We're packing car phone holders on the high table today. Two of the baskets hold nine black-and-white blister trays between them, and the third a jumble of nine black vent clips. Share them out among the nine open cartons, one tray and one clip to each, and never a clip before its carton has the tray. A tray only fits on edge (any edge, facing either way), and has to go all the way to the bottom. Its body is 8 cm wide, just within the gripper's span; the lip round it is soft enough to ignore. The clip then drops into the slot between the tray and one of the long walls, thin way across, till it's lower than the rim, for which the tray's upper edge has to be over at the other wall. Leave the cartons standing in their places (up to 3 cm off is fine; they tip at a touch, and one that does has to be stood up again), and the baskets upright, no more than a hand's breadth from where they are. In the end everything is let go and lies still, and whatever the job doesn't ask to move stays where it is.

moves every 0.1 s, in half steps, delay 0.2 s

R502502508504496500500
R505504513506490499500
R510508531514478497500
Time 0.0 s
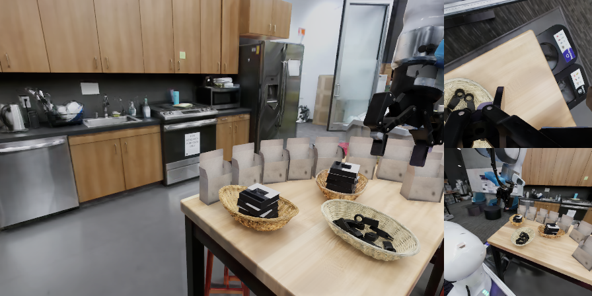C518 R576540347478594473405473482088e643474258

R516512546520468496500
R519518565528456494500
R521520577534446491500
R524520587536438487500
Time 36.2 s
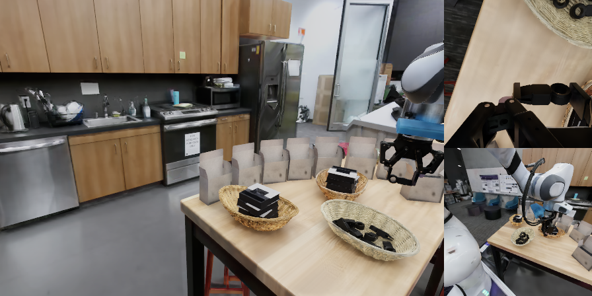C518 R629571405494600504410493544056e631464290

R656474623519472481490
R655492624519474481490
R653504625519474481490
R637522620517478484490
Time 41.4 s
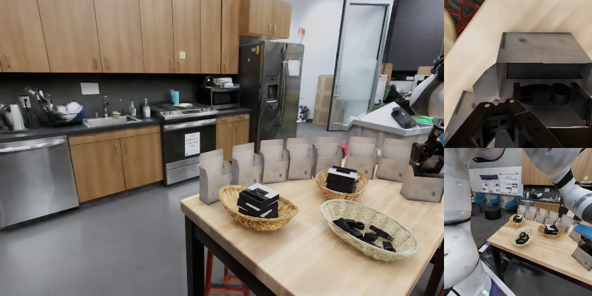C518 R676582441503597523401500517056e626472328

R504508507
R504506507
R504502507
R505498509
R504498507
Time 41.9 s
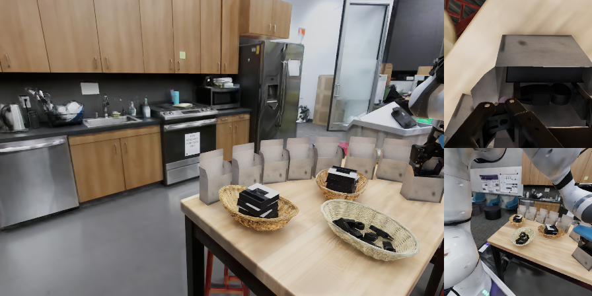C518 R676583441504598522401500517056e626472329

R503498505
hold
hold
hold
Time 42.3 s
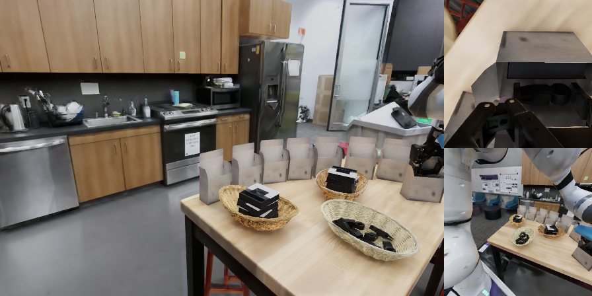C518 R676583442504597522401500517056e626473330

hold
R499500498498500501514
R499500498498500501511
R499498498498500501511
R500500500500500500505
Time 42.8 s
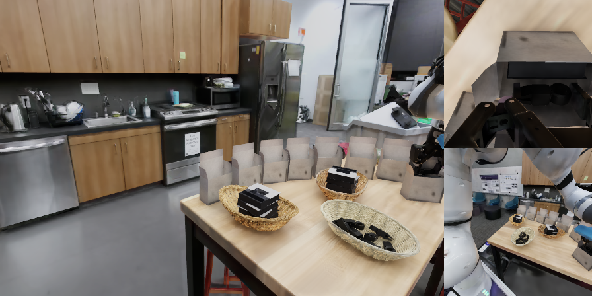C518 R676583442504598522401500517061e626473330

hold
hold
hold
hold
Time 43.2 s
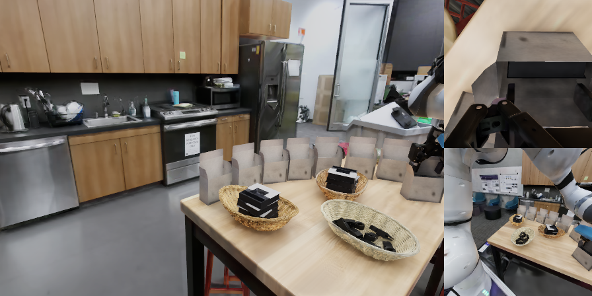C518 R676583442504598522401500517067e626473330

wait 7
R499490494
R499482489
R494464480501502502500
R491446471501504502500
R479430461502512508521
R470424453501522515521
R455432454502534524518
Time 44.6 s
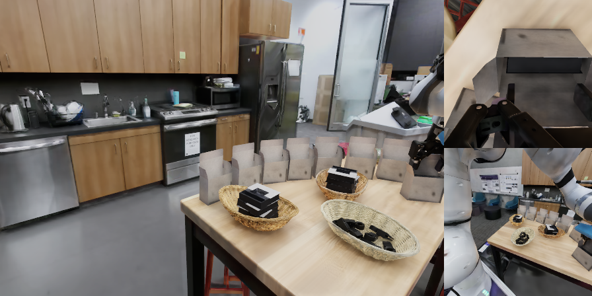C518 R676579442503597523402499517069e627471327

R444442459501544531509
R432460471500554538500
R423472482499560546500
R417484490497564549500
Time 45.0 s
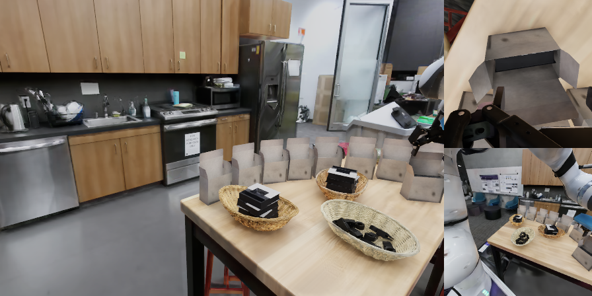C518 R670569438494597525407485535088e628468320

R418492494495566550500
R418498496492566552500
R418502496490564553500
R418506496485562553500
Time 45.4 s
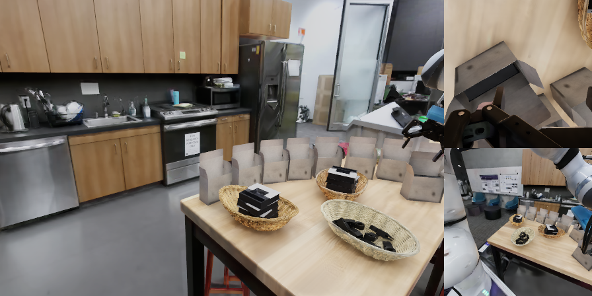C518 R659568440479593530429465561088e628468317

R418510496484562554500
R421512497479562554500
R422514499477560555500
R425516499475558554500
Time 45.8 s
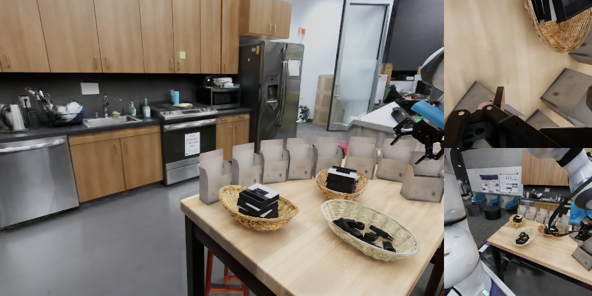C518 R648568441463587534462453579088e628468318

R426518501471558556500
R426518501468556555500
R426518501467554556500
R424516502463552558500
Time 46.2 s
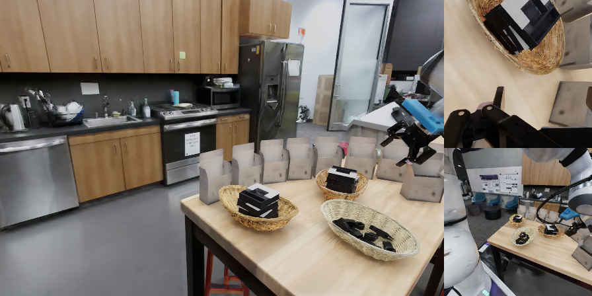C518 R637570442450578537498456590088e627468319

R426514501461550559500
R427512503459546558500
R428512502457544559500
R433514502457540555500
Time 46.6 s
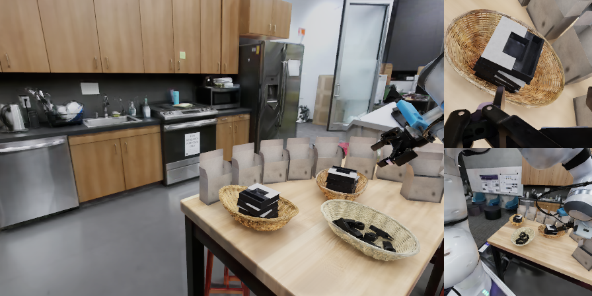C518 R626572444437567540531474591088e626469323

R439520501459536551500
R449524498464528542500
R459526495469522535500
R474526494475516525500
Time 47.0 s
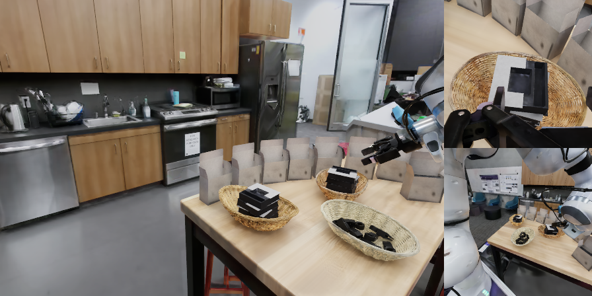C518 R617573446428556542550499587088e625471326

R483524493480512518500
R491516491485508510500
R493510490489506508500
R494504489490504507500
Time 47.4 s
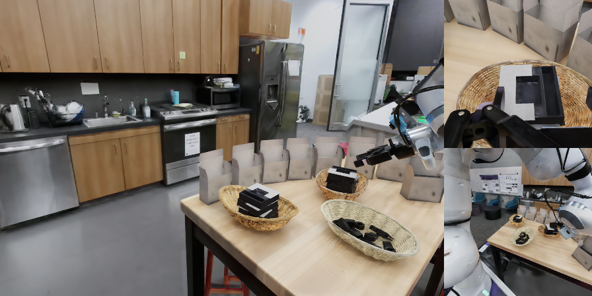C518 R614577446426553542554509584088e624472329

R494502489489504506500
R496502488489504506500
R496502488489504506500
R496502488493502504500
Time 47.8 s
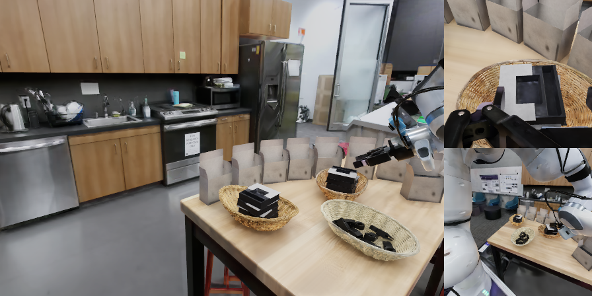C518 R614577446426553542555511583088e624473330

R497502490
R499500494
R500498496
R500498496
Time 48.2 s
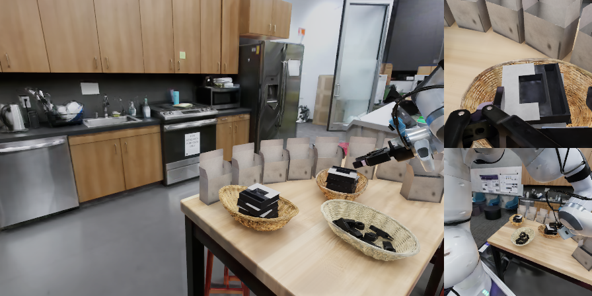C518 R614578445426552542556514582088e624473330

R501498497
R501498497
R501498497
R501498497
R501498497
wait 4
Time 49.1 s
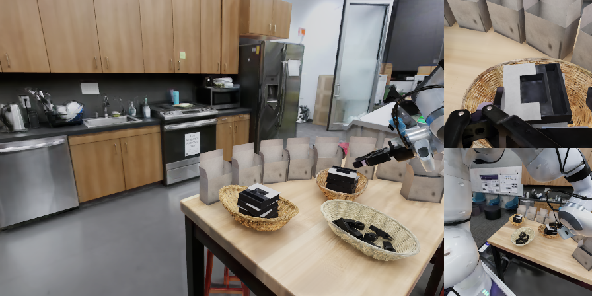C518 R614577445426552541555514582088e624472330

hold
R500512500
R498522501500498500500
R499524503
R498530505
R499532507
R499532507
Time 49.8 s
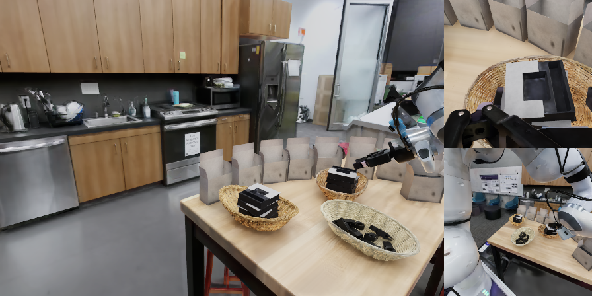C518 R613579444425553540555515582088e624473330

R496528505
R494522501
R490516498
R489512501
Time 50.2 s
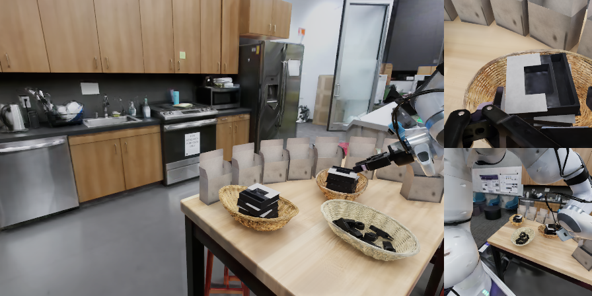C518 R613582443425554539555516582088e624473331

R491508505
R491504509507500501500
R492504511507500501500
R492504511507500501500
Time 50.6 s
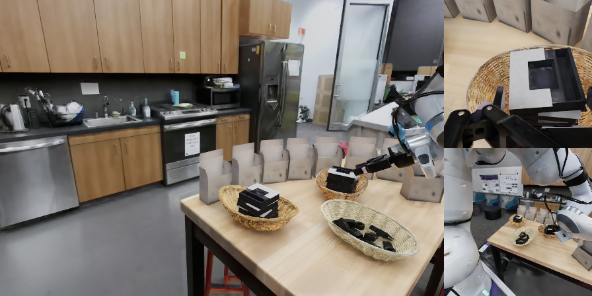C518 R613583442425554539554516582088e624473331

R494504510
R497506506
R500506504
R502506504
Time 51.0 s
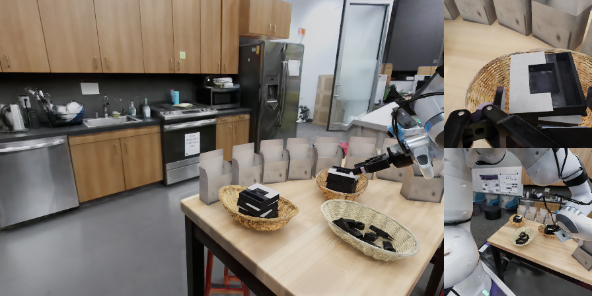C518 R612582442425552540554515583088e623473331

R502506504
R502504504
R502502504
R502500504
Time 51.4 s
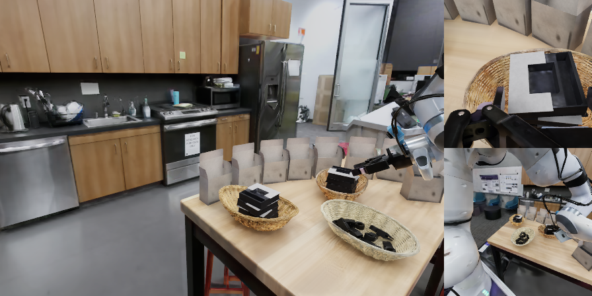C518 R612583443425552540554514583088e623473332

R502498504
R502498504
R502498504
R502498504
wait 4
R502508499
R502514499
R501516502
R501514502504502495500
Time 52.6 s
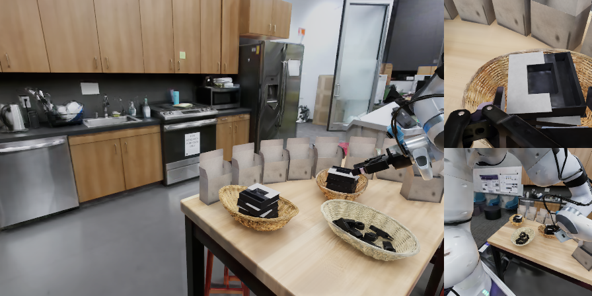C518 R612584443425552540554514583088e623474332

R501512502510500493500
R501508502513500491500
R499508498518500491500
R499508494518500491500
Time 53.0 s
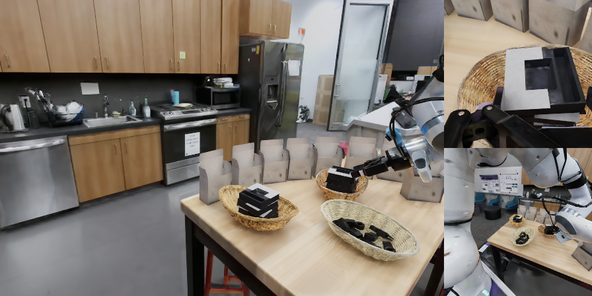C518 R612585444426553542555511583088e623474333

R497510490515500490500
R496506488511500492500
R494500489507500496500
R493496488
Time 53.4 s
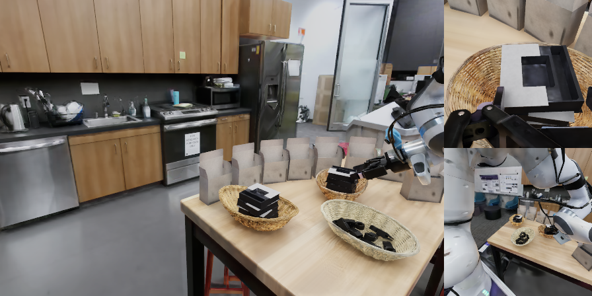C518 R613587445429553546555502584088e623474333

R496494488
R495496487
R496494488
R497492490
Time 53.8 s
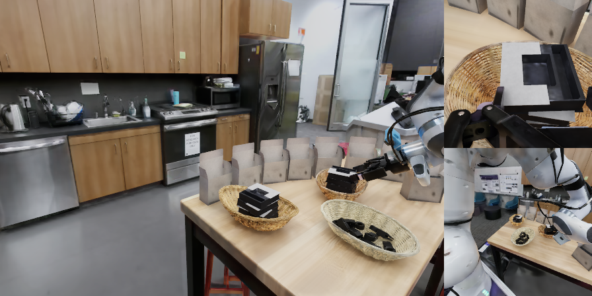C518 R612588444429553546555501584088e622474332

R499492494
R501494497
hold
hold
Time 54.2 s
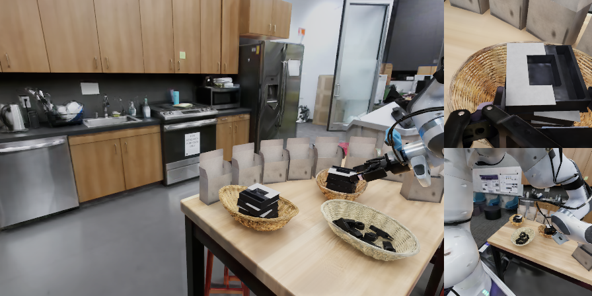C518 R612587443429553547555500584088e623473331

hold
hold
hold
hold
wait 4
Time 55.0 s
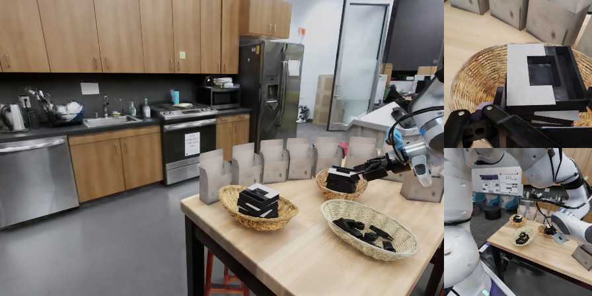C518 R612586443429553547555500583088e623473331

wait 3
R499502503500500500474
R499502503500500500474
R499500503500500500477
R499500503500500500486
R498500501500500500490
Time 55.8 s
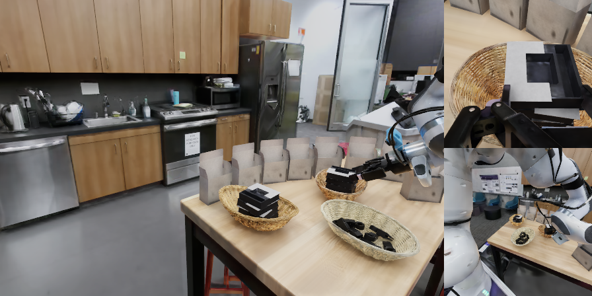C518 R612587443429553547555500583072e623473331

R498500501500500500490
R498500501500500500490
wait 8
R501494502
R503486501
R510470502502498495490
R517456502503498489490
R536434503509492479490
R551418502513488470490
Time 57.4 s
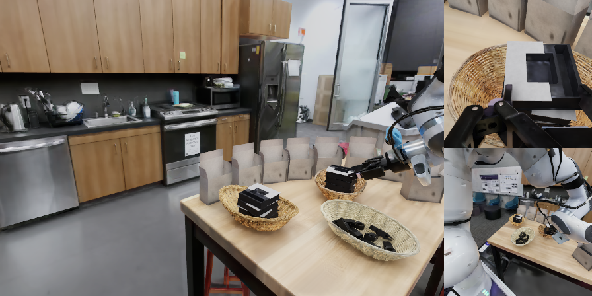C518 R613585445430553548555498583072e623473330

R573406504518484457490
R590402506522480448490
R600404508524476439490
R605410510525472437490
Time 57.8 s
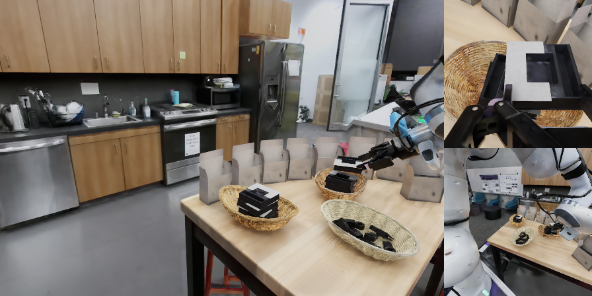C518 R625573448440564548545477586072e625470324

R608418510524468435490
R609422512521466434490
R612428515519464433490
R613428517516464432490
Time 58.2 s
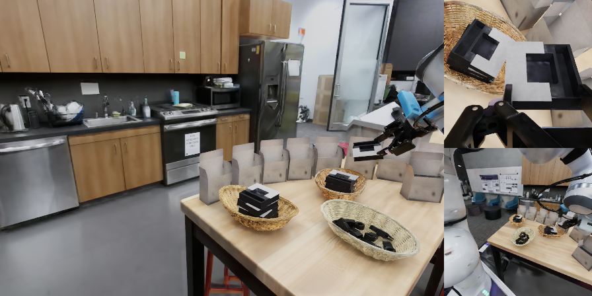C518 R640561451456575549520455587072e627468319

R616430517513462432490
R618430516512462430490
R620430517509460432490
R620432517506460431490
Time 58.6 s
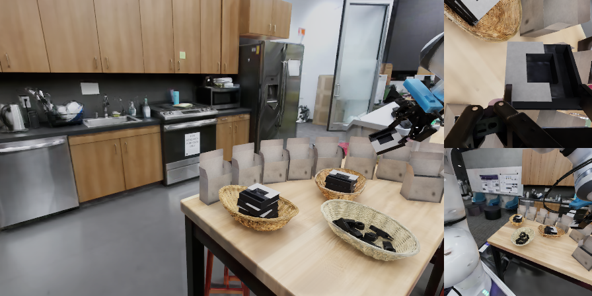C518 R655552455472583549491447585072e628468318

R624444520503460430490
R628460522501460429490
R629490524496458429490
R630514526494458429490
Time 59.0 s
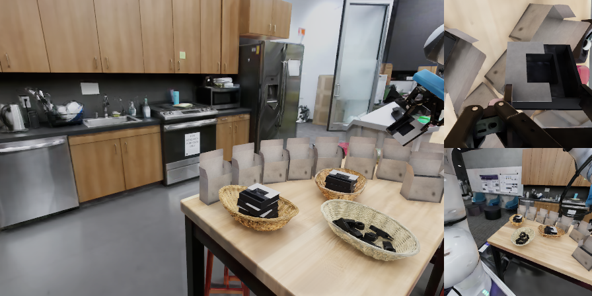C518 R671542458492587549458453577072e628468319

R629544529489460429490
R626564528487462430490
R615570525487466437490
R603566522486468444490
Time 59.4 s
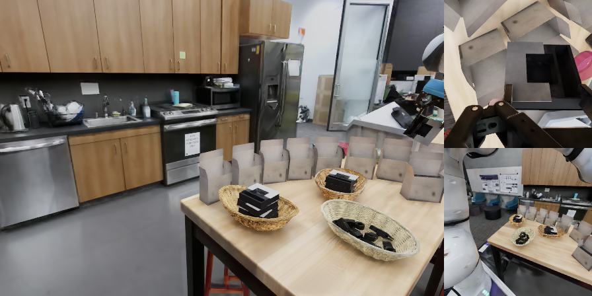C518 R687546461512587547430473567072e628471326

R583546515488476456490
R567528512489482467490
R546508505493488479490
R532496501495492487490
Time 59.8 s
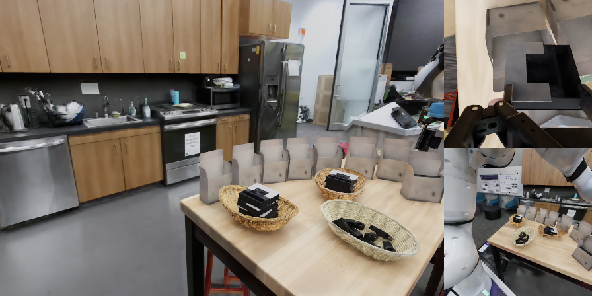C518 R698557464525586545419494558072e627475335

R524490498497494490490
R520488496498496492490
R520490494498496492490
R520490494497498495490
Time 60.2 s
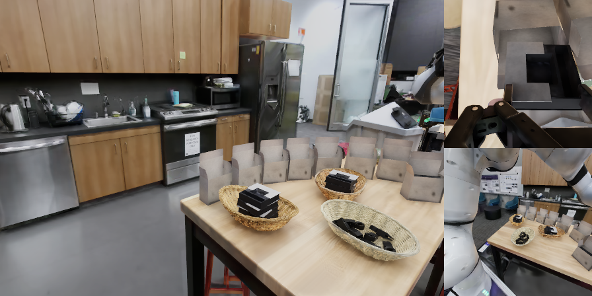C518 R700557465527585545417497556072e627477337

R515492494
R509494495
hold
R495500498
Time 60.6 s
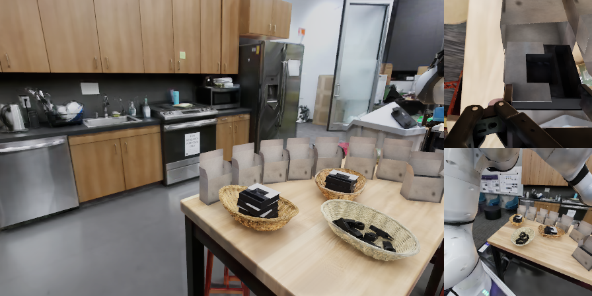C518 R703556465530585544417500556072e628477337

R493502499
R493502499
R495502498
hold
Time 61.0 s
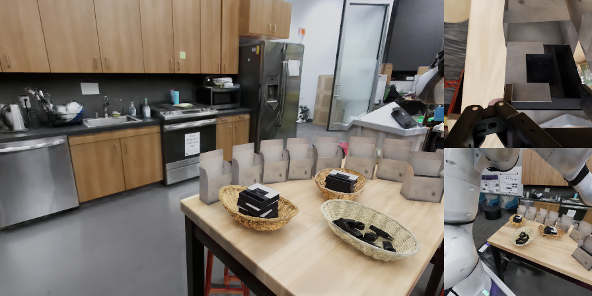C518 R702556465530585544417500555072e628477337

hold
hold
hold
hold
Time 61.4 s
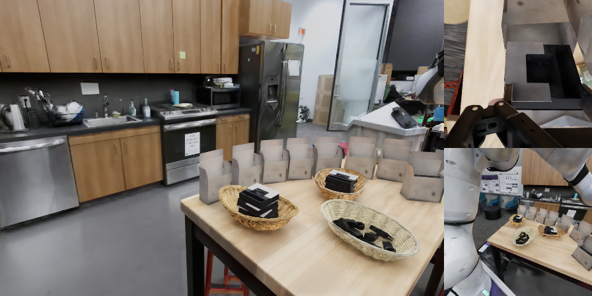C518 R702557465529585544417500555072e628477337

hold
R502508508500494500490
R505516518500490500490
R507532521500488500490
R511548524502490499490
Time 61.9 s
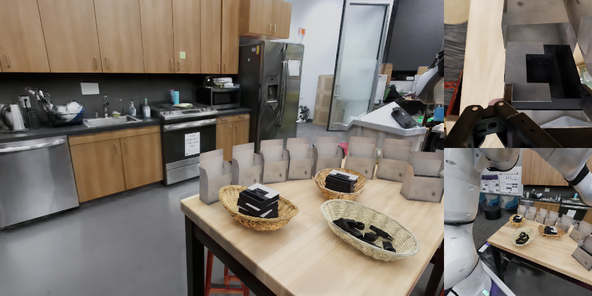C518 R702557465528585544415501553072e628477337

R510560522502494499490
R510564519
R509562518
R508560514
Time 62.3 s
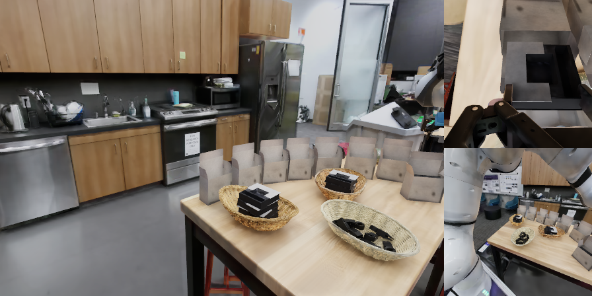C518 R702563466525586544413500550072e630479340

R507556510505500497490
R506556503505500497490
R508554498505500497490
R509550495505502497490
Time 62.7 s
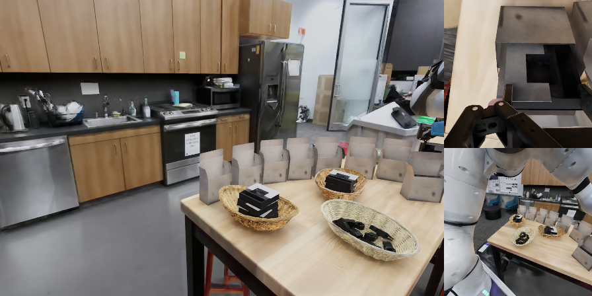C518 R702571467525586544413501549072e630481343

R509538495505502497490
R511532494506502499490
R512528493506500499490
R514528492505500497490
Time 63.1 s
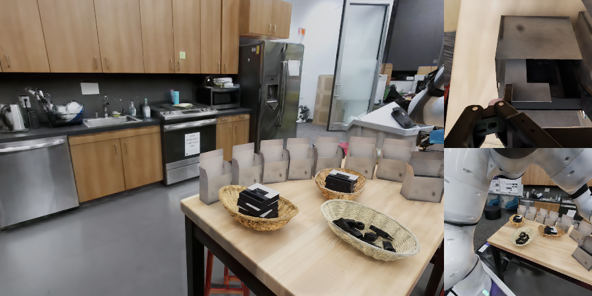C518 R702577466525586544413501549072e631482344

R514524492505502497490
R510524493505502497490
R505524493505502497490
R505522493
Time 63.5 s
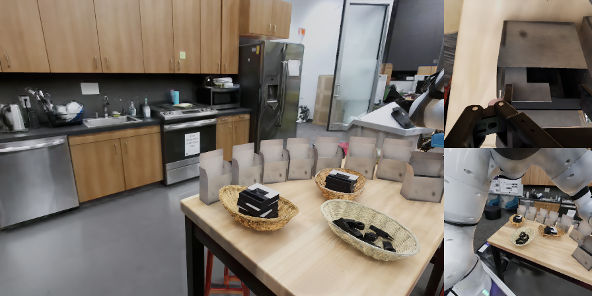C518 R703579465525586544413500549072e631483345

R504520491
R502518492
R503514494
R504510495
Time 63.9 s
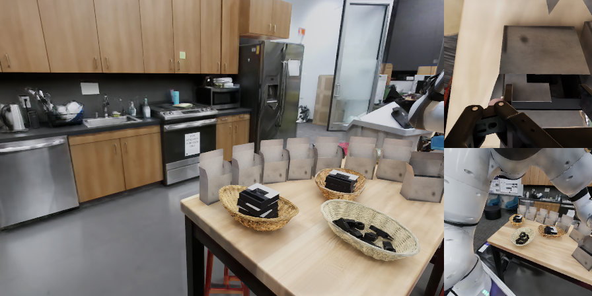C518 R703581464525586544413500549072e631483345

R504508495
R504508495
R504508495
R501506497
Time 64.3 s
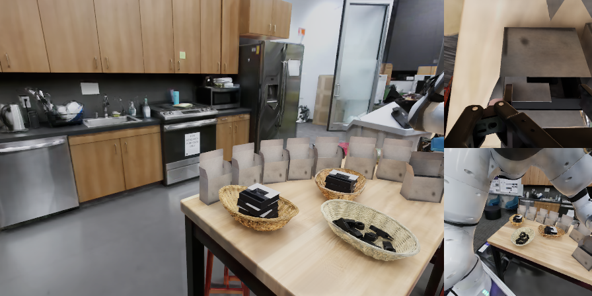C518 R703581463526585545413500550072e631483345

hold
hold
hold
hold
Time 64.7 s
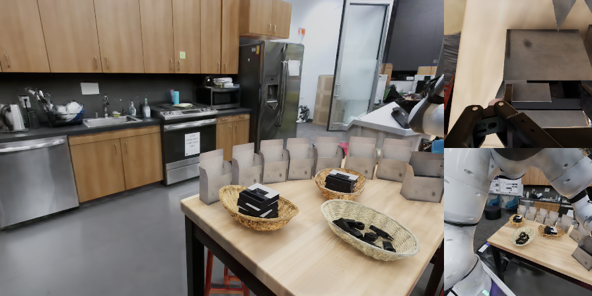C518 R703582463526585546413500550072e631483345

hold
hold
hold
R504500500500500500514
R504500500500500500510
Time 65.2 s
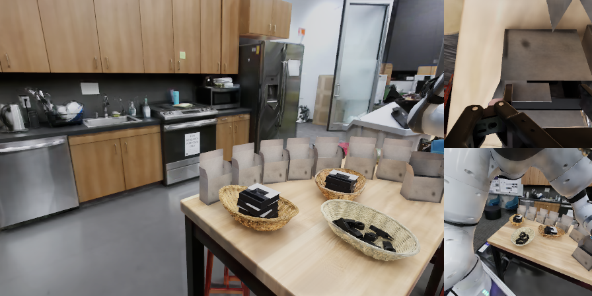C518 R703582463526585546413500550072e631483345

R504500500500500500510
hold
hold
hold
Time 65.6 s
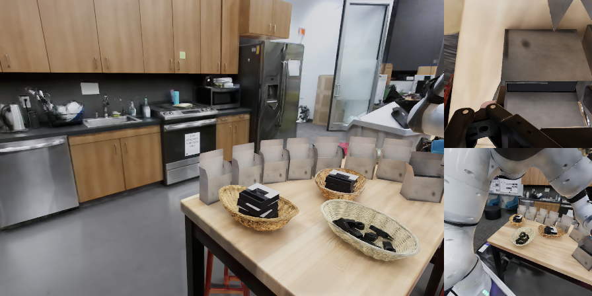C518 R703582463526585546413500550082e631483345

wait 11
R496492497
R494482492
R482462480499502503500
R473440467
R452412444499508512460
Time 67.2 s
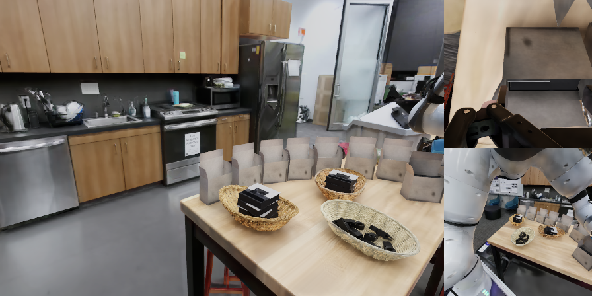C518 R704580463527584547413500550082e630481343

R432392423498512522460
R408378404498520535460
R394372391496526543460
R381376380495532550468
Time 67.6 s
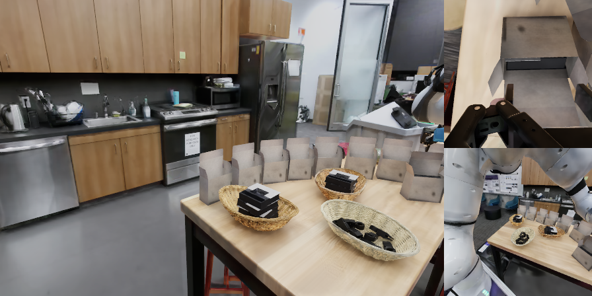C518 R699567460524585547415495553059e629476335

R375386376495534555477
R369418373493538558487
R368448371491540559500
R365496370486544559500
